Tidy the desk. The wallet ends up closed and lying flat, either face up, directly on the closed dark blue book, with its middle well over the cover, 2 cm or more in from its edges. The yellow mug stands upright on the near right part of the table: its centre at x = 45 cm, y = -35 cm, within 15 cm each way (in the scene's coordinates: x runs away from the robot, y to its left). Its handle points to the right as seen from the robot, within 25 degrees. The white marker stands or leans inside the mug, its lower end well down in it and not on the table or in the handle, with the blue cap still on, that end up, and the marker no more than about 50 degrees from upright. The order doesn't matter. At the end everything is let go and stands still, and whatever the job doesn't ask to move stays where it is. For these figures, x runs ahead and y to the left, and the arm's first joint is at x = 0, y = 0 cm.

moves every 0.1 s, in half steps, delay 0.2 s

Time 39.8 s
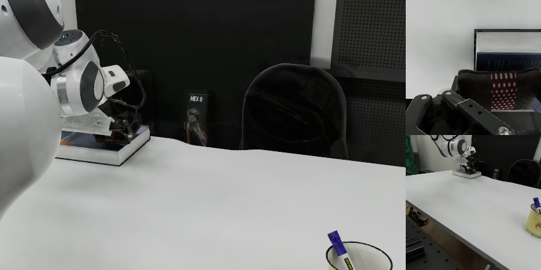C520 R445617550515586549404500529081e430524409

R498528514
R496528513503500503514
R496528513506500508500
R493526515509500519500
R492530512512500529500
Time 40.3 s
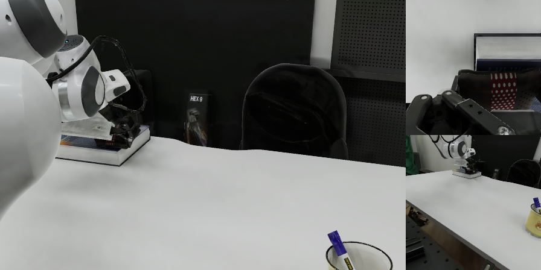C520 R445620551515586550404499529082e431526410

R491530510515498540500
R489530507514496548500
R487530502514496550500
R487528500512498548500
R490526497510500536500
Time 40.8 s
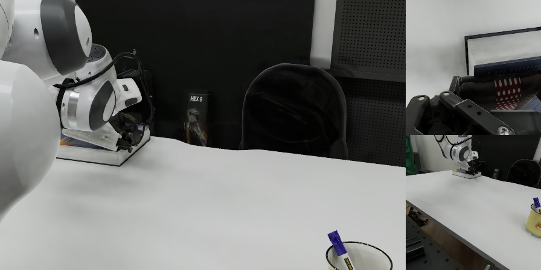C520 R444622553498582556407478529084e439528410

R493526496507500525500
R494526494504500514500
R494526494502500507500
R496518492
R498508493
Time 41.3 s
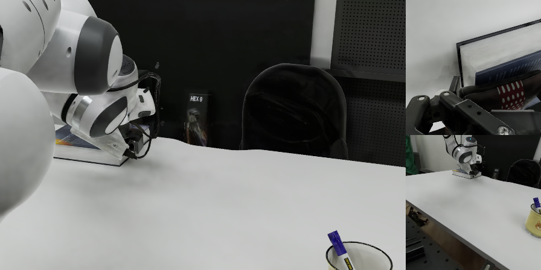C520 R443623554482578560413459527084e448529410

R500498494
R502488492
R503484490
R501484490
R498490487
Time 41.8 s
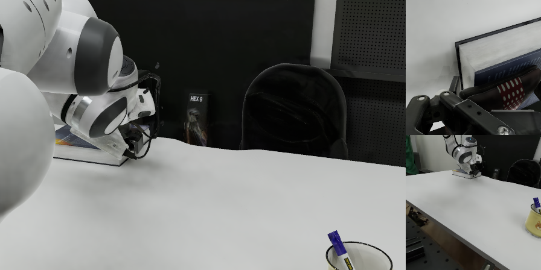C520 R443622554483577561413459527084e448529410

R496498484
R495504484
R495508484
R495508484
R495508484
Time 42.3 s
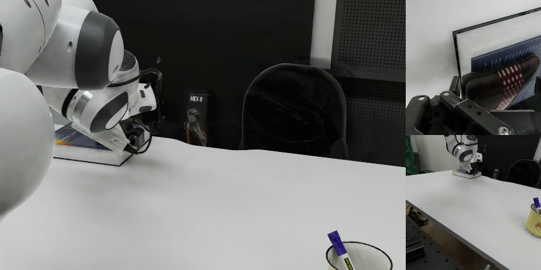C520 R444619555483577562413459527084e448527410

R496508486
R497504489
R500502494
hold
hold
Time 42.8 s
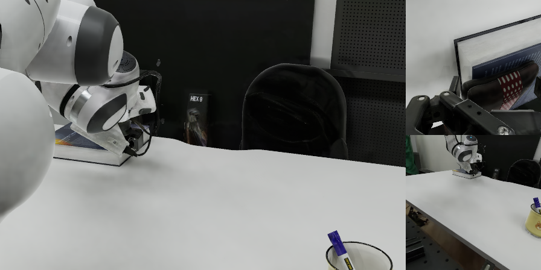C520 R443620553481577561413458527084e448525410

hold
R504496501
R506492500
R513480498
R518470495
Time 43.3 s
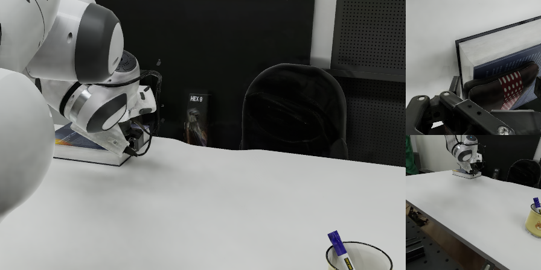C520 R443620552481577561413458527084e448524410

R521466500
R524466505
R517476518
R510488528
R501498532
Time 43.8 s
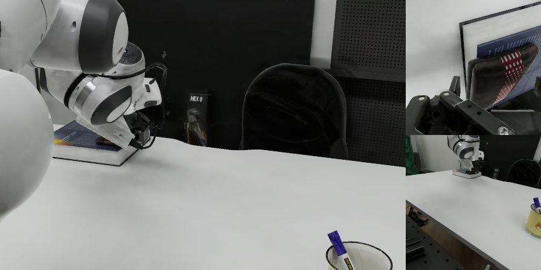C520 R447615553482577562413458527084e450521410

R493500536
R481506534
R471512533
R466514529
R464512529
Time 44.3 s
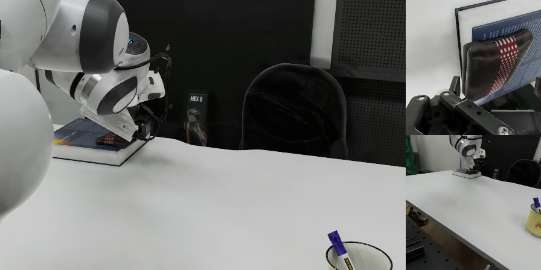C520 R447612555480577560413457526084e450522410

R469510526
R474510523
R481510519
R488510517
R498496514
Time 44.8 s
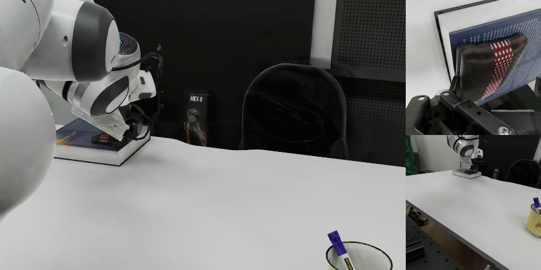C520 R442612557480577561414457526084e447525410

R503484511
R508456502499502491500
R513430491496502486500
R513408464491502474500
R508396440486502464500
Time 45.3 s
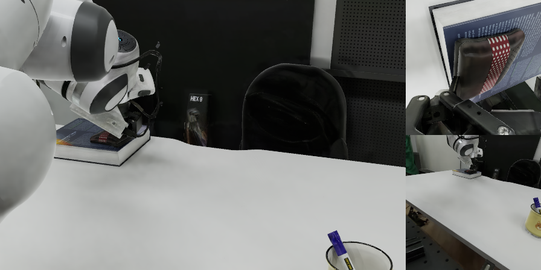C520 R442609558480576562413457525084e446523410

R502412432484504464500
R498428430485504468500
R500462446488506477500
R505488464491504487500
R508504480494504492500
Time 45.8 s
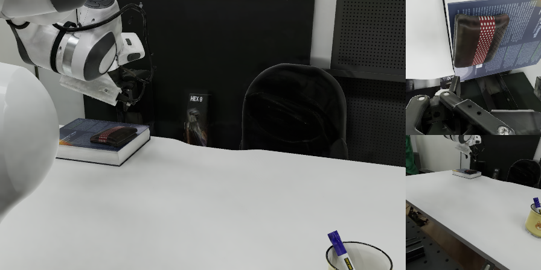C520 R442592552493581558407473526084e441504407

R509508492496504492500
R506504500498504493500
R501498504500502494500
R498496508
R494496506
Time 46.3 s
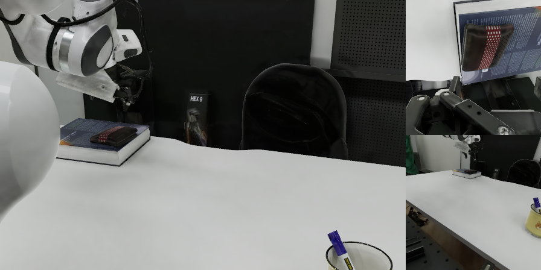C520 R444592548496583556407477528084e438499405

R496498507
R498498506
R500498506
R503500505
R503500505
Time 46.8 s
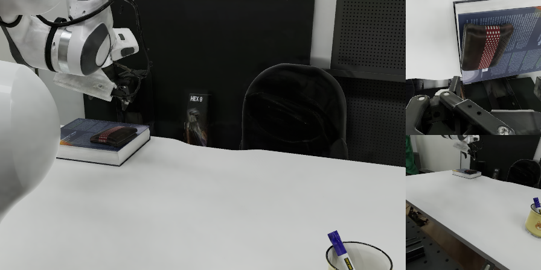C520 R443592548498583555406479528084e438499405

R501500504
R501502504
R501502504
R501504503
R501504503
R501504503
R501504503
R499504502
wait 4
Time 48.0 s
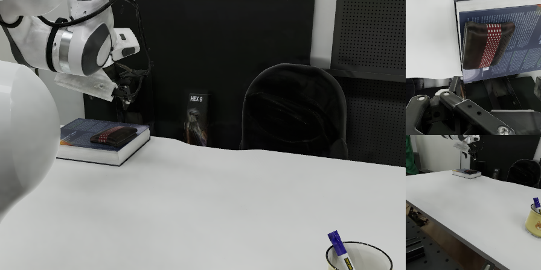C520 R444592548498583556406479528084e438499405

hold
hold
hold
hold
hold
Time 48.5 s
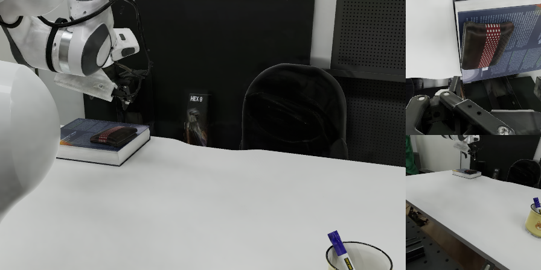C520 R443592548498583556407479528084e438499405

done
